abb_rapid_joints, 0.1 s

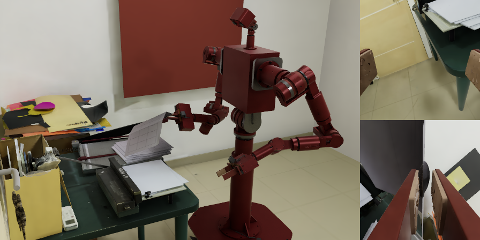R joints 103 -99 -131 -76 68 -31 -121, 438 -24 282, 94 23 24, -3 -66 75, 9. L joints 119 86 -75 -116 41 24 -20, 338 417 152, 93 0 -37, -12 -94 -32, 74. Camera 989 1681 916, -32 -88 -34, -94 34 0
T_ROB_R: MoveAbsJ [103.1,-99.3,-131.3,-76.0,67.8,-30.9,-121.1], vmax, fine, tool0;
T_ROB_R: g_MoveTo 9.2;
T_ROB_L: MoveAbsJ [118.9,86.3,-75.2,-116.0,40.8,23.8,-20.2], vmax, fine, tool0;
T_ROB_L: g_MoveTo 74.0;

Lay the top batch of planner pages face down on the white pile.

T_ROB_R: MoveAbsJ [106.9,-102.1,-130.9,-74.8,71.4,-27.1,-116.9], vmax, fine, tool0;
T_ROB_R: g_MoveTo 0.0;
